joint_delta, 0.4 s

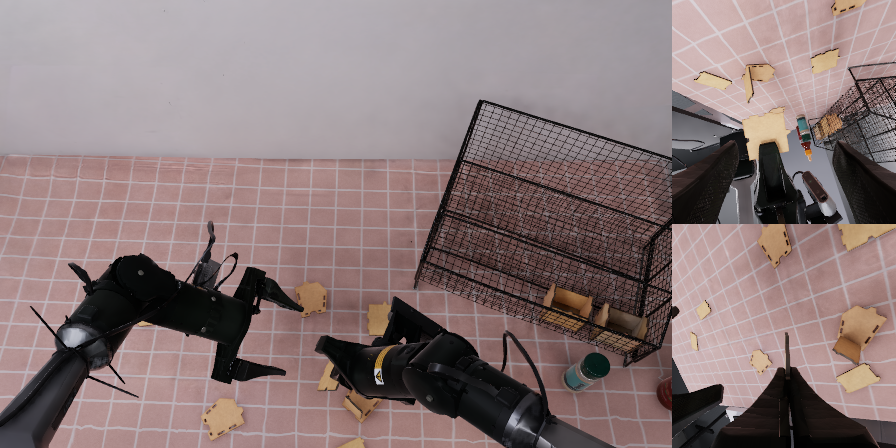R joints 47 85 -57 12 38 64, 217 -4 153, 19 46 -87, -33 -80 -50, 2. L joints -12 90 -57 -56 66 -55, 255 73 175, -5 -75 -66, 94 -27 23, 76. Camera 18 8 939, 47 0 -88, 0 -100 1

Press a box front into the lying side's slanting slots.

R530586428365769830498 L635450562690446874473
